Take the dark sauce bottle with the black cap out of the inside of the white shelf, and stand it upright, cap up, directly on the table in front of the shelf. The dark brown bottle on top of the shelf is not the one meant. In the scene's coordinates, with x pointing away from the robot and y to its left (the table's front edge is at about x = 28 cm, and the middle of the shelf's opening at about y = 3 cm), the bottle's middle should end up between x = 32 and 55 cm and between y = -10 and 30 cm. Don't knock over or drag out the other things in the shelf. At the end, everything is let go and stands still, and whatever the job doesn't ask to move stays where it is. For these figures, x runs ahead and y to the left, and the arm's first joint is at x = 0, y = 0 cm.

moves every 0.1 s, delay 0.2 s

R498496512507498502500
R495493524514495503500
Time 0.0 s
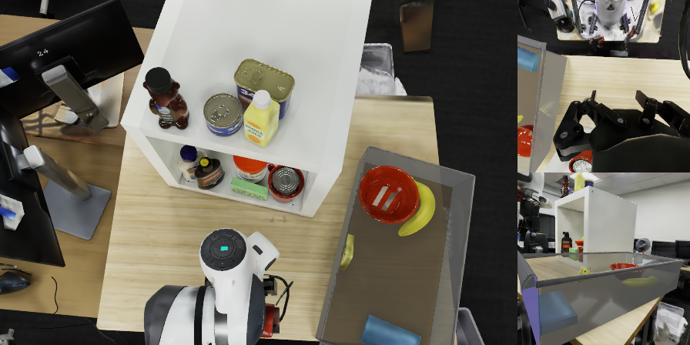C571 R494737260505599484400506502088e491656151

R493490534520493505494
R491488536523491506494
R490486535524490507492
R490486534524490507500
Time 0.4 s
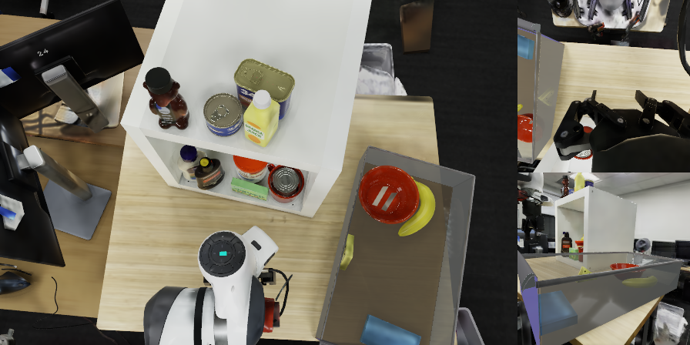C571 R493736268505600497400505499084e491656151

R490486534524490507495
R490487534524490507500
R490488534524490507495
R489488534524490508500
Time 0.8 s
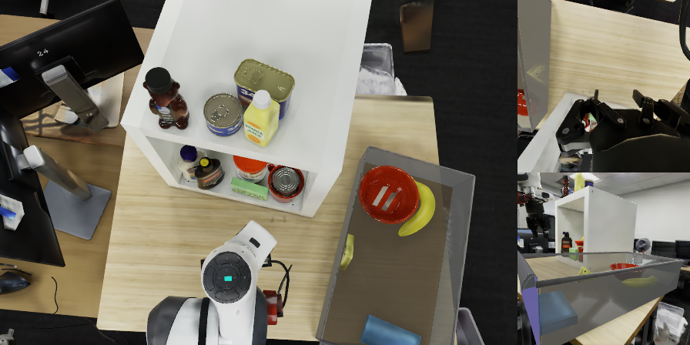C571 R491732280499598521400501491077e493657147

R489489534524490508494
R489489534524490507500
R489489534524490507493
R488490535524490507500
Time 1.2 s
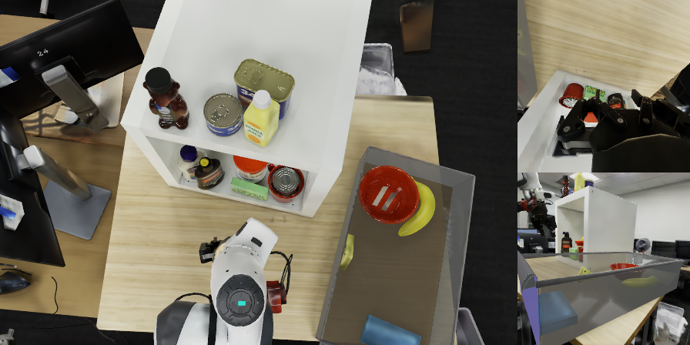C571 R488729292490590543402498482071e495657146

R488491537524490507495
R489493539524491506500
R493496528517494504500
R493498526515494503500
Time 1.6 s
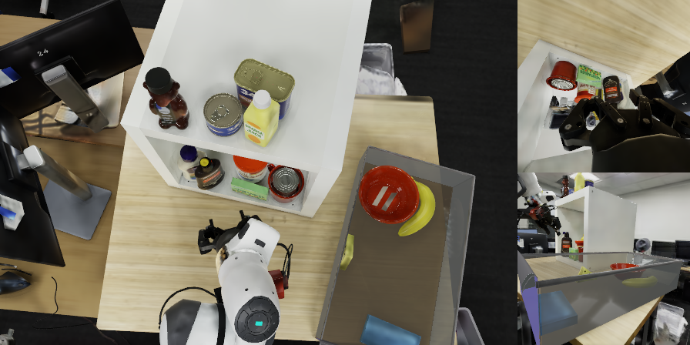C571 R484725303479575563404496473064e501657149

R494496525515494502500
R493494525515494502500
R496496518511496501500
R496496516509496501494
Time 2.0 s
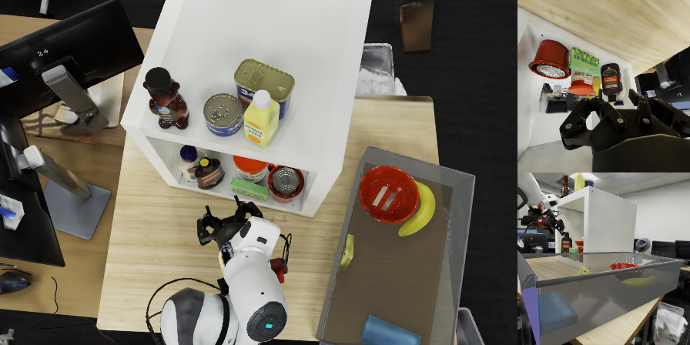C571 R481724311472563572406497467063e508657156

R497494516509497501494
R497493516509497502500
R497492514508497502500
R497492512508496502500
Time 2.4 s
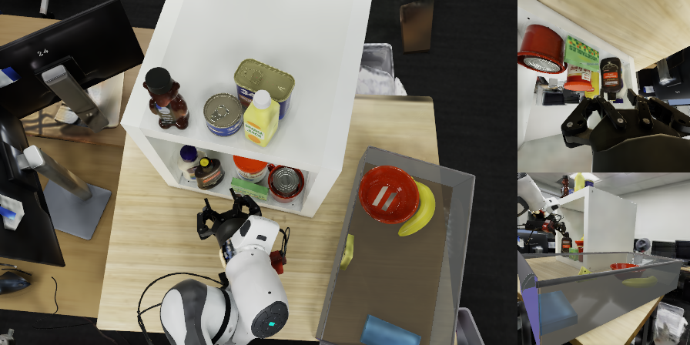C571 R480725315469556577407498464057e516658162

R498491512508496502500
R498491511508497502500
R499491509506497502500
R500492506505498501500
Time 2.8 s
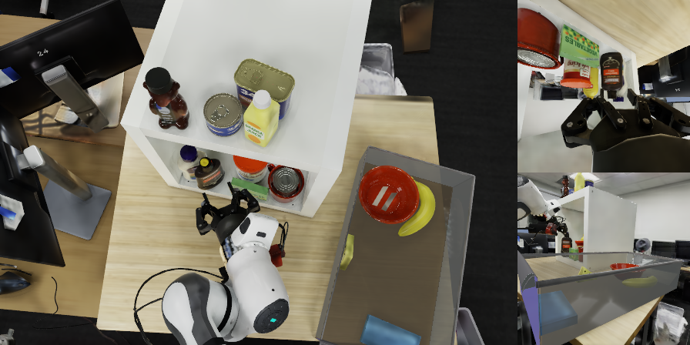C571 R479725318467552579408499462057e522660167

R501492504504498501500
R502492504503499500500
R502493503
R503494503
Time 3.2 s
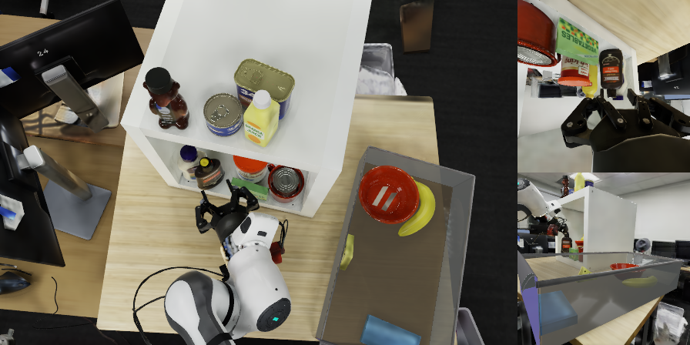C571 R478725320465549580408499460057e527662170

R502495503
R501497502
R501498501
R500499501
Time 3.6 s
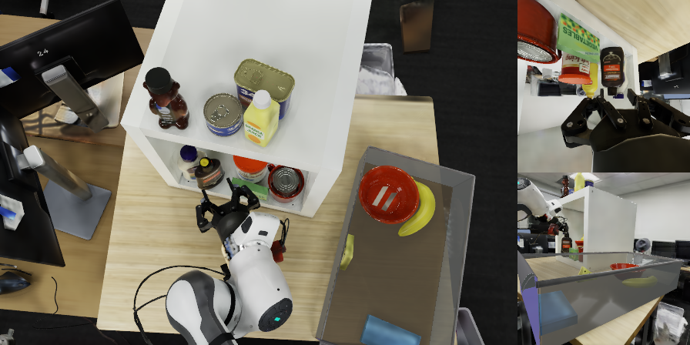C571 R478723320464547580409500459057e528663170

hold
hold
hold
hold
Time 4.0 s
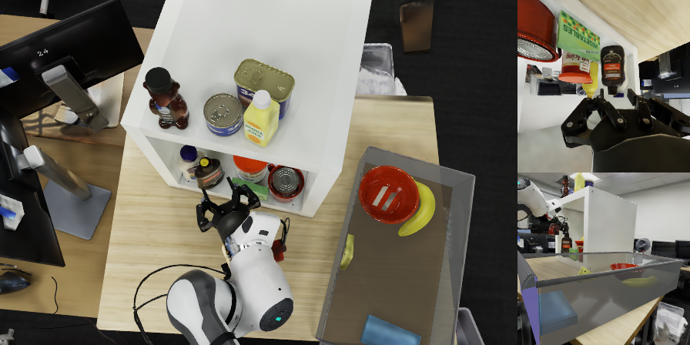C571 R478723320464547581409500459057e529663170

hold
R494504512
R489506521
R488507524
R488505525
R490503524
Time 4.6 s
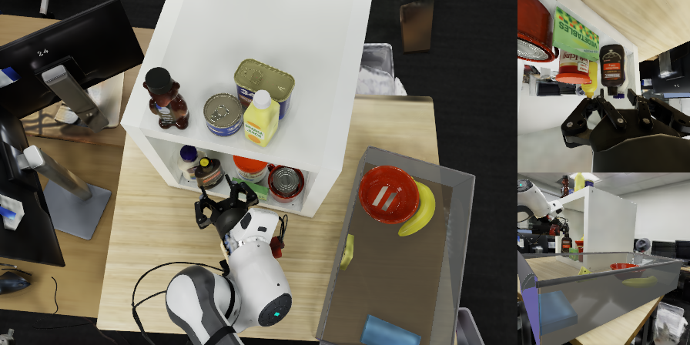C571 R477724323463547580409499459057e529664174

R492501522
R494500519
R496499516501502498494
R497499514501501499494
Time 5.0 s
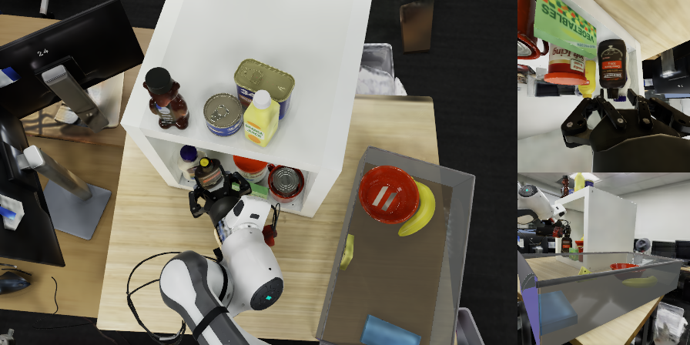C571 R473725329463547580409499459057e528664181

R497499513
R497499512
R497498512
R498498510
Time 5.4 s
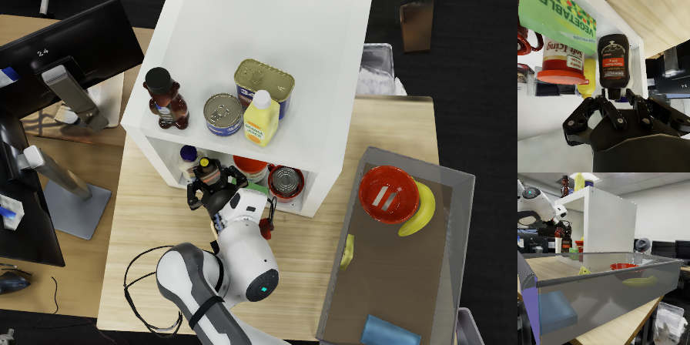C571 R472726333463546581409499459051e527665185

R499498507
R500498504
R501498503
R501498502
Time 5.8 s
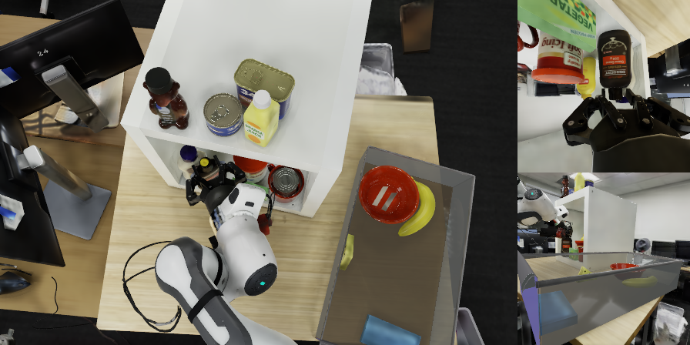C571 R471726335463546581409498459051e526665188

hold
hold
hold
hold
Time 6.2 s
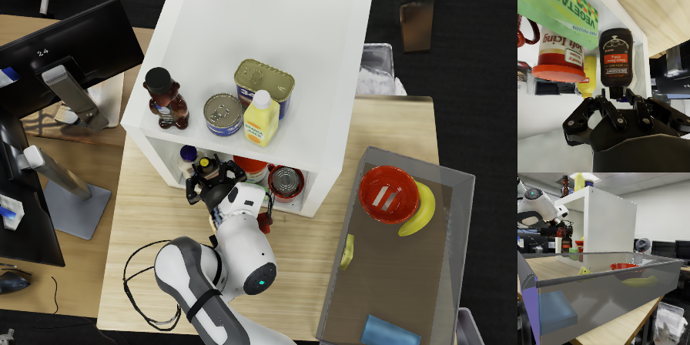C571 R471725336464546581409500459051e525665188

hold
hold
hold
hold
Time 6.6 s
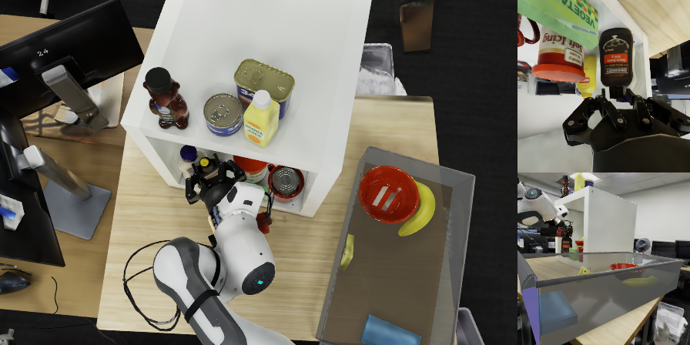C571 R471725336464546581409500459051e525664188

hold
R500501499499500500460
R500501499499500500460
R500501499499499500460
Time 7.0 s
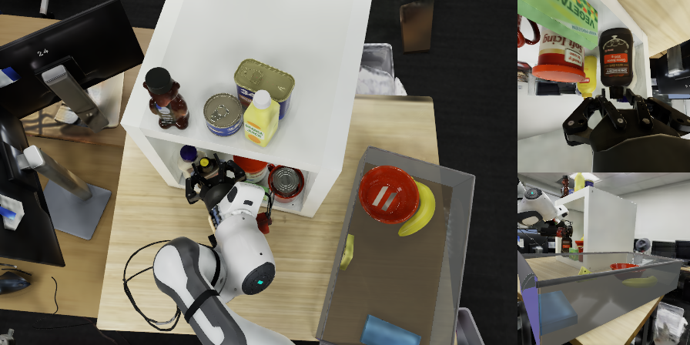C571 R471725336464546581408500460049e524664188

R499500499500499500462
R499500499500499500469
R499500499500499500469
R499500499500499500469
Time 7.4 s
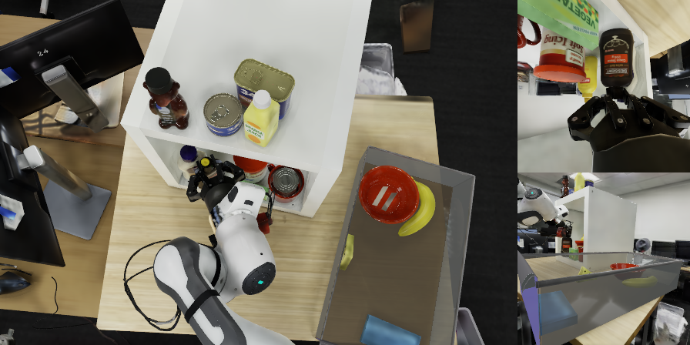C571 R472725336465547581408500460031e524664187

hold
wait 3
R500495497
R501491495
R500486489
